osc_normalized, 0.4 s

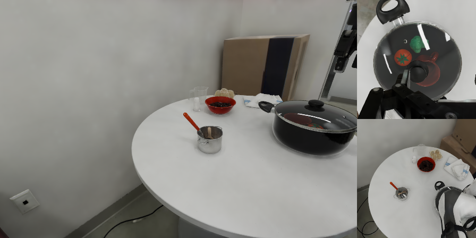R 432 -228 281, 0 0 -100, -3 100 0, 84. Camera 161 398 412, 83 -32 -46, -39 -92 -6

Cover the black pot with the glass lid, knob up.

[0.002, -0.002, -0.001, 0.000, 0.000, 0.000, -0.99]
